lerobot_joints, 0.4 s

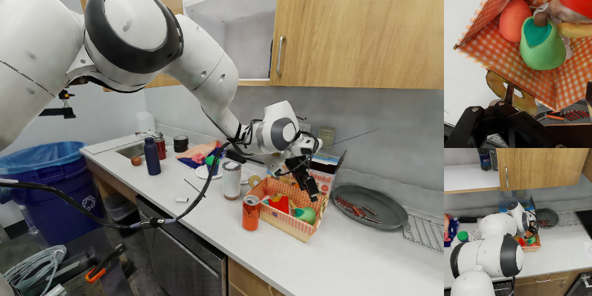R joints 6 48 -21 -89 -11 148 47, 744 -191 135, 19 -38 -91, 70 70 -15, 78. Camera 166 -342 531, 65 66 -38, 71 -71 -2
{"j1.pos": 6.4, "j2.pos": 47.8, "j3.pos": -20.7, "j4.pos": -88.7, "j5.pos": -11.0, "j6.pos": 148.4, "j7.pos": 46.6, "grip.pos": 89}

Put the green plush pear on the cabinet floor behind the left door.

{"j1.pos": 5.3, "j2.pos": 49.4, "j3.pos": -19.7, "j4.pos": -86.5, "j5.pos": -9.1, "j6.pos": 146.3, "j7.pos": 46.5, "grip.pos": 89}
